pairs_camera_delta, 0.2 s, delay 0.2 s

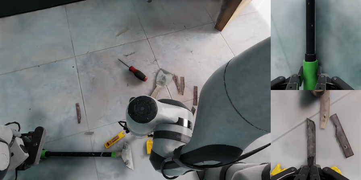R 18 183 727, 1 39 92, 97 24 -11, 0. L -385 258 696, 7 50 86, -1 87 -50, 31. Camera 755, -1 -39 -92

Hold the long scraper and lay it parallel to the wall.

R: position x=+0 y=-2 z=-1 rotation rx=+0.2 ry=+0.1 rz=-0.1 | L: position x=+0 y=+0 z=+0 rotation rx=-0.1 ry=+0.1 rz=+0.0 grip=-30
